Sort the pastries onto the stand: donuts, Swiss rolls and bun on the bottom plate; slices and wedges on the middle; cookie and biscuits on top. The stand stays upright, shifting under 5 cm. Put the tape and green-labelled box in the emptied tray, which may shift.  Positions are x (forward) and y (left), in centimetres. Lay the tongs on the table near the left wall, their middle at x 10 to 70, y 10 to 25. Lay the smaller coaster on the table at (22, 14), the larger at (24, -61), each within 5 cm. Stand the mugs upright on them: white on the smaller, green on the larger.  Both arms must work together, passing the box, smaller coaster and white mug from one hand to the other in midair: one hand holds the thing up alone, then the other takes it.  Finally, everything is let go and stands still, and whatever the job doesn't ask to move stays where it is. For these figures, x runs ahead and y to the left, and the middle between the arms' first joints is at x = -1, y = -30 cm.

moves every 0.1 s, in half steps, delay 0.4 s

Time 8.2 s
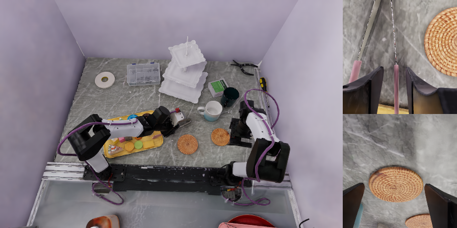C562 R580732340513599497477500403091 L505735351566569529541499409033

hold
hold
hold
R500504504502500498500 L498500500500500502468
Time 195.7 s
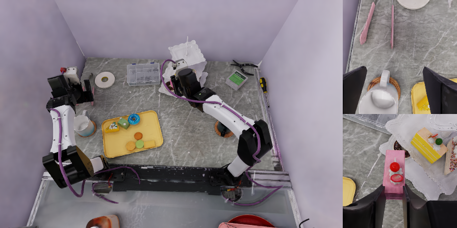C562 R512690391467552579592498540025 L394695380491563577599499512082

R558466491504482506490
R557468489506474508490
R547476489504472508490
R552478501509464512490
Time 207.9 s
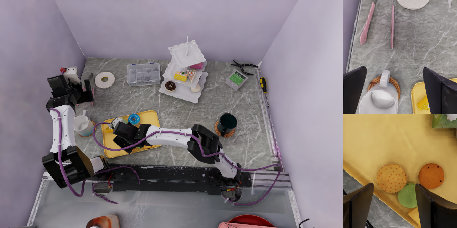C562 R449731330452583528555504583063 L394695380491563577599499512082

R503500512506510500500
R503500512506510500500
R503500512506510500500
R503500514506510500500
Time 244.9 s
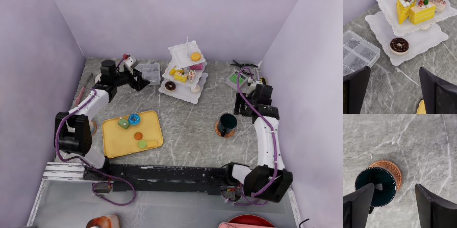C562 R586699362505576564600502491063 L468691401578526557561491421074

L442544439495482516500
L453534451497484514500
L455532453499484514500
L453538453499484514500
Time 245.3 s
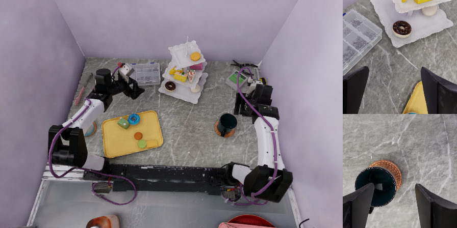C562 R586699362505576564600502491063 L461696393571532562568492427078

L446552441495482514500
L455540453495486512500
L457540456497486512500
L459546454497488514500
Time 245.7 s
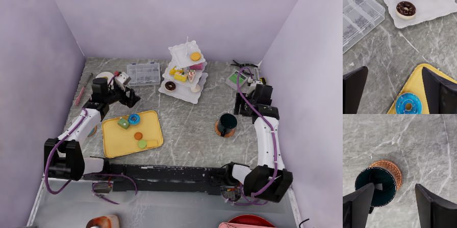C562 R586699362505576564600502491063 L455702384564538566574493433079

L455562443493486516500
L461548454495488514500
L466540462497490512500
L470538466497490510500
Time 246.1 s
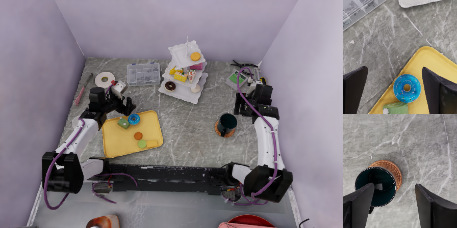C562 R586699362505576564600502491063 L449708376558543569579494438079

L472542466497492510500
L474536469499492510500
L477528477498494508500
L481524481500496508500
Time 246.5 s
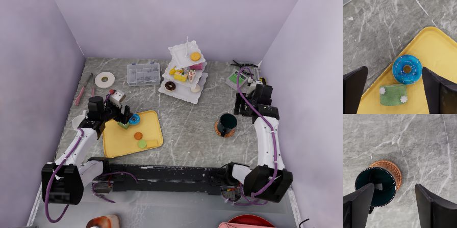C562 R586699362505576564600502491063 L444715369551549571582496443079

L485516489500498506500
L487516489500498506500
L489514489
L487518487
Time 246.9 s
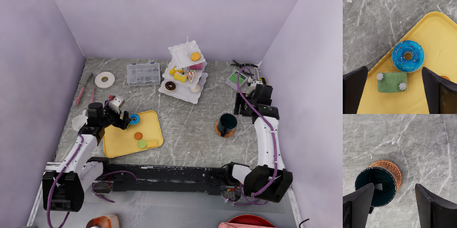C562 R586699362505576564600502491063 L442719364548551571584497446079

L487518485500498504500
L487516489
L492512492
L494508494
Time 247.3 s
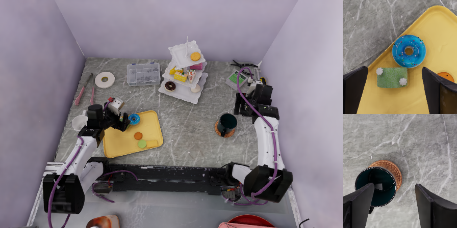C562 R586699362505576564600502491063 L441721363547552571585497447079

L496506496
L496506496
L496506498
L496506498
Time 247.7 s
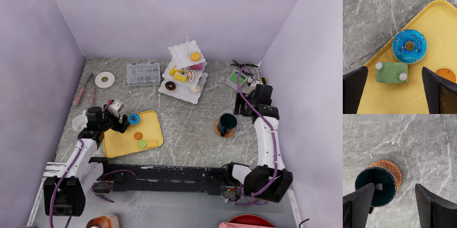C562 R586699362505576564600502491063 L440723361546553571585497448079

L496504500
hold
hold
L498496502
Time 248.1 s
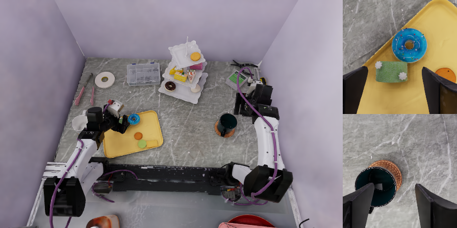C562 R586699362505576564600502491063 L440723361546553571585497447079

L500496502
L500496502
hold
hold
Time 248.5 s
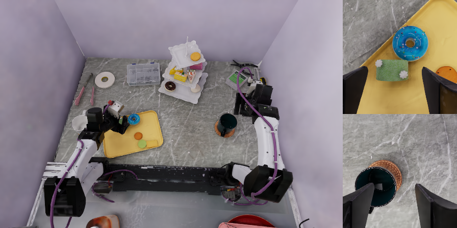C562 R586699362505576564600502491063 L439724361545554571585498447079

hold
L500498506504500500500
L499498510506500502500
L497508514508500502500
L495518516508500502500
L495532514
L495534512502500500500
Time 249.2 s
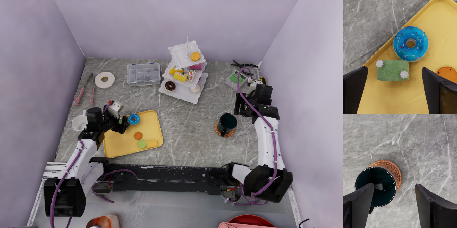C562 R586699362505576564600502491063 L439723361545553572585499447079

L499524510
L501516510
L502512506504502500500
L502512504
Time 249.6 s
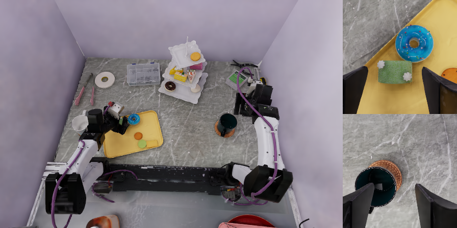C562 R586699362505576564600502491063 L438728362544553572585500448079

L502514502500502498500
L504516500
L504518498496502498500
L504512498
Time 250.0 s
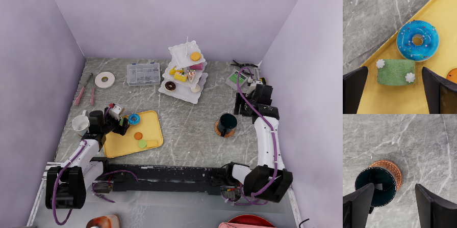C562 R586699362505576564600502491063 L438731362544552573586500448079

L504504500
L504500500
L504500500
L504500500
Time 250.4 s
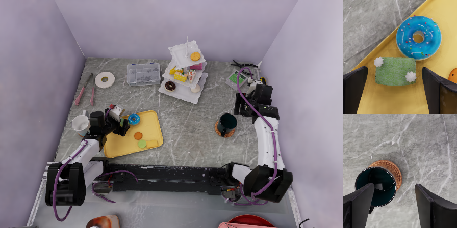C562 R586699362505576564600502491063 L438734362544554572586499448079

L504500500
L504500500
L504500500
hold
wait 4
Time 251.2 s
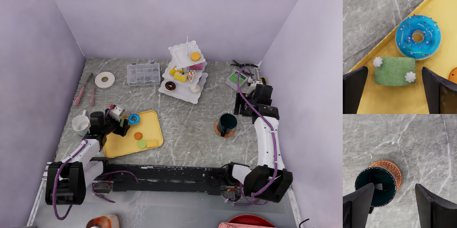C562 R586699362505576564600502491063 L438734362545553572585499448079

hold
L500500500500500500465
L500500500500500500465
L500500500500500500475
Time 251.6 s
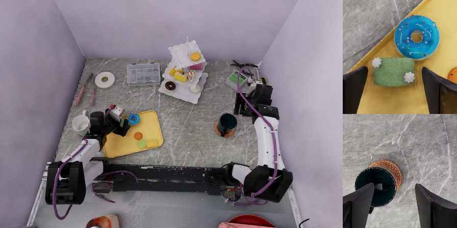C562 R586699362505576564600502491063 L438734362545553572585499447079

L500500500500500500491
L500500500500498500492
L500500500500498500492
L500500492494498500490
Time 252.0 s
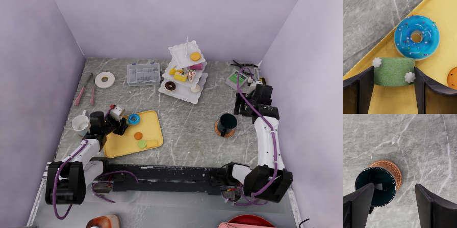C562 R586699362505576564600502491063 L438734362545553572585499447053

L499500482488498501490
L499474486490498501490
L499448490494500500490
L500432502500498500490
L499428512506500500490
L500454506
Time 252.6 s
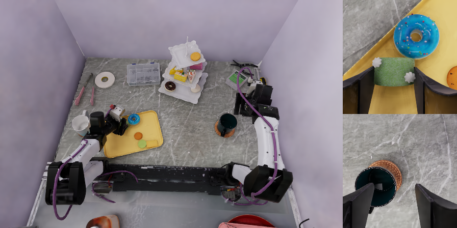C562 R586699362505576564600502491063 L438734361545554571585498447052

L500476502
L500484500
L500482502
L500480504
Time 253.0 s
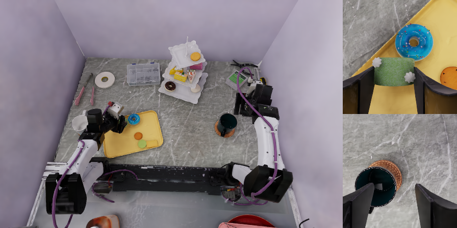C562 R586699362505576564600502491063 L438725362545552572585499447052

L500478506
L500478506
L500484504
L500494502
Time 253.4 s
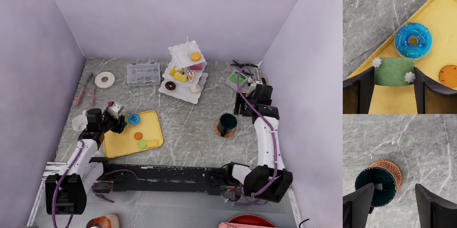C562 R586699362505576564600502491063 L438726361545554571585498447052

hold
hold
hold
L499490522504492504490
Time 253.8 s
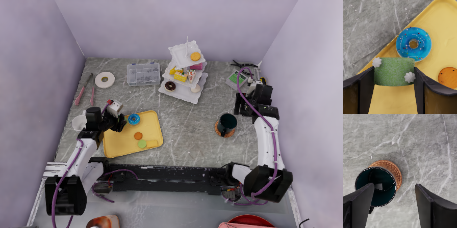C562 R586699362505576564600502491063 L438723362545553572585499447052

L496480542510486505490
L508470568514484507490
L517460585520482507490
L521456589522480507490
L531454590524480503490
L539454588526480500490
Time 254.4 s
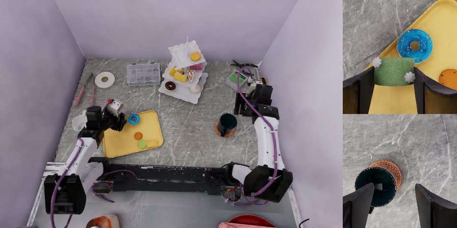C562 R586699362505576564600502491063 L439722365543553573586501449052

L547456589526482498490
L534462572522482499490
L540460568524482497490
L548460565524482495490
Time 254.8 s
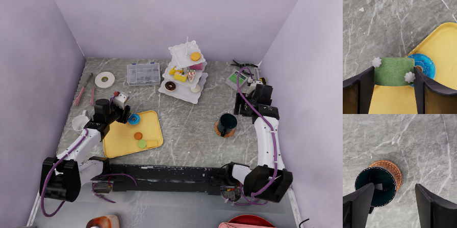C562 R586699362505576564600502491063 L445719375540550577587506451052

L566462568526484493490
L549468557522484493490
L551468551521482491490
L557466549523480489490
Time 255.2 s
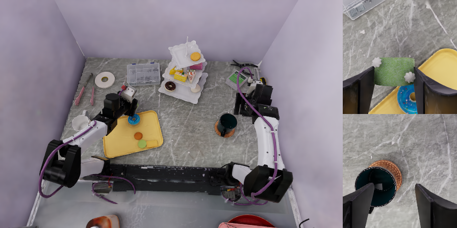C562 R586699362505576564600502491063 L453716383537545581588510454052

L573466552523482487490
L560472541521484487490
L556472537521482485490
L560472533521482483490
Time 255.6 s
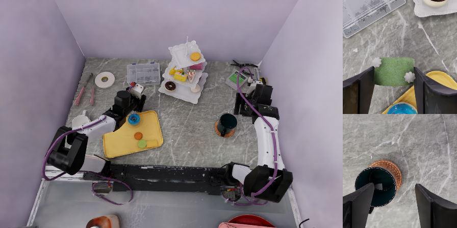C562 R586699362505576564600502491063 L463715390536540584589511456052

L578472534523482481490
L568476524519486483490
L563480516519484481490
L563478512519482479490
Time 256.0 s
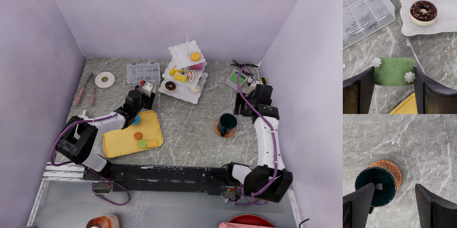C562 R586699362505576564600502491063 L474714394536534587590511459052

L577480512521480477490
L565484508517484479490
L562490502515486479490
L558492499513486479490
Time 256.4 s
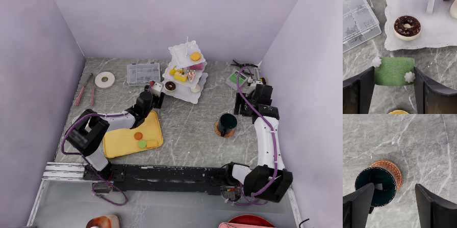C562 R586699362505576564600502491063 L486715396536528589591508460052

L572498496513488479490
L560498493511490483490
L560506499509494485490
L557508511507494488490
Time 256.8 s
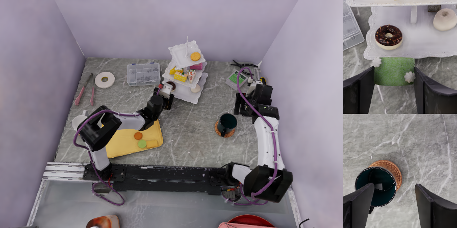C562 R586699362505576564600502491063 L498716395536522591592505462052

L550506537507492488490
L541508552506492492490
L527504557504492492490
L521500559506492492490
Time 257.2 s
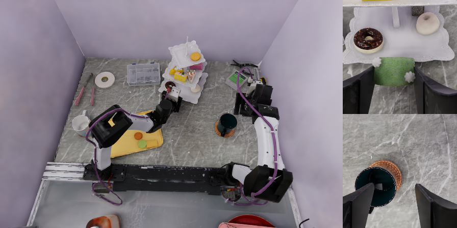C562 R586699362505576564600502491063 L509719394539519590592503460052

L511510553504492492490
L507524544502494494490
L504538528
L505536518
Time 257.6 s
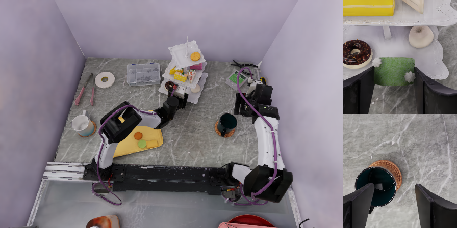C562 R586699362505576564600502491063 L517719402539515591592500461052

L505526512502496496490
L505516512504496494490
L503508512506496492490
L501506512506496492490
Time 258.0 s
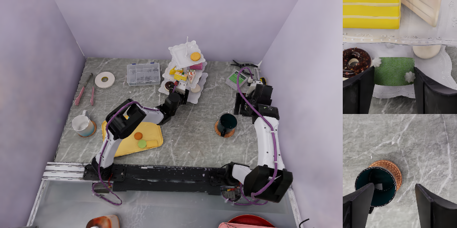C562 R586699362505576564600502491063 L517725407537517591593501462052

L499510510506496494490
L499510510504494494490
L501510510504494494490
L498506508504496496490
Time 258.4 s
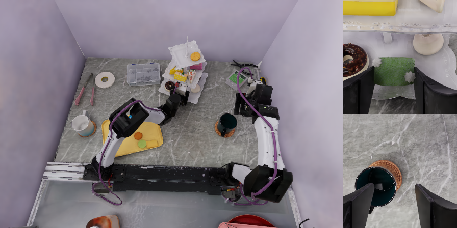C562 R586699362505576564600502491063 L518728408537517591592501462052

L498506506504496496490
L496504504502496496490
L494504502502494496490
L494504502502496496520
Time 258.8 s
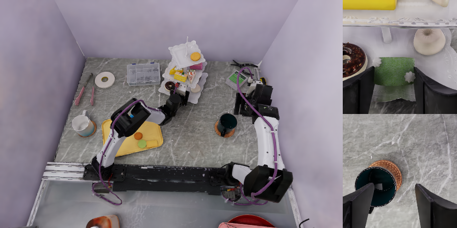C562 R586699362505576564600502491063 L519729409537516591592500462052

L494504504502494496520
L496504502502496496516
L496504502
L496500502
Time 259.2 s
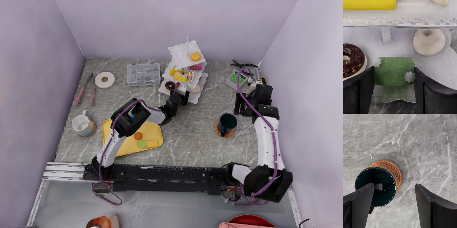C562 R586699362505576564600502491063 L519729409538516591592500462054

L494498502
L496498500
L496500500
hold
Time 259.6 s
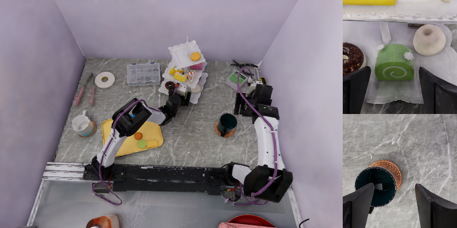C562 R586699362505576564600502491063 L519730409538515591593499462070

hold
hold
hold
L498498496
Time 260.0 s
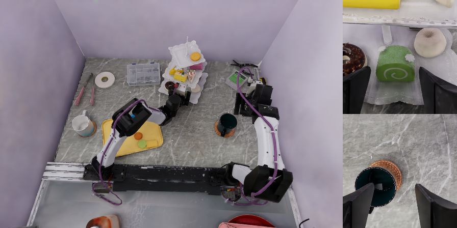C562 R586699362505576564600502491063 L518730410536514592593499464070

L496496494498500502500
L493482488
L491470482
L486452473
L484432465500498500500
L483418451
L480420439506498496500
L481452417500506502500
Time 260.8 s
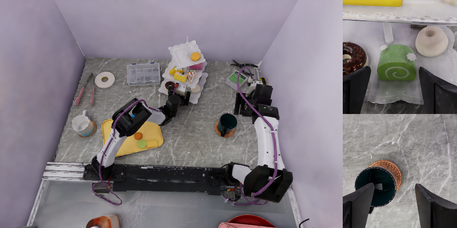C562 R586699362505576564600502491063 L517730409535516592593500464070

L481480407496512508500
L485494419493522518500
L492496432493528524500
L499494454492538531500
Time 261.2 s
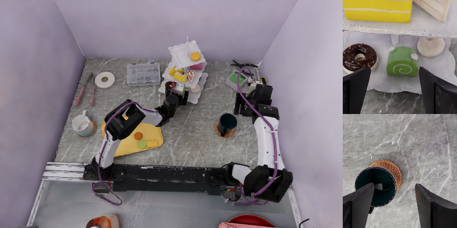C562 R586699362505576564600502491063 L514721402534514593594499466070

L502502464490546537500
L498508468488550541500
L490512471486552541500
L488510465486554539500
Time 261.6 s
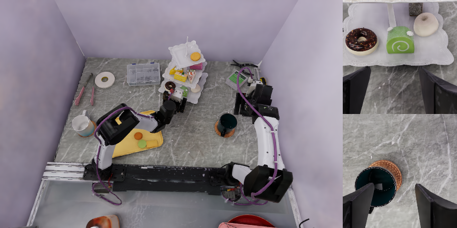C562 R586699362505576564600502491063 L511721393540520589591505458070

L492504458486558537500
L491496454486560533494
L489492451486562529494
L483488451488560529494
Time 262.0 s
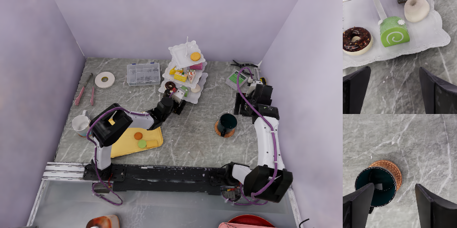C562 R586699362505576564600502491063 L510724392552533579579516441070

L479482453492558529500
L471484454494556530500
L465488454496556532500
L455492453496556534500
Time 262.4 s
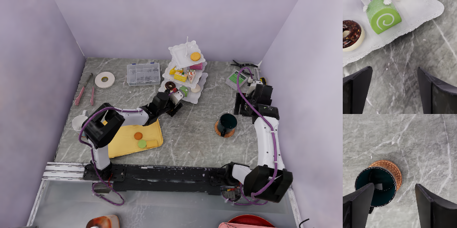C562 R586699362505576564600502491063 L506727388562548562561521423065

L451492449498558534500
L451490443496560532500
L450486439496562530500
L452482433493564524495
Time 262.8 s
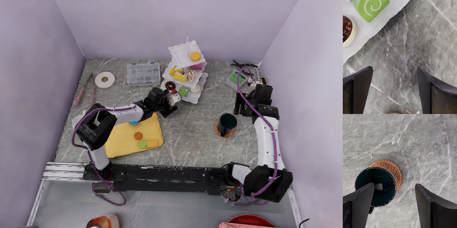C562 R586699362505576564600502491063 L500728384565560547540526412064

L452482427491564521495
L453484417489566517500
L457486408489566513500
L462490396484566507500
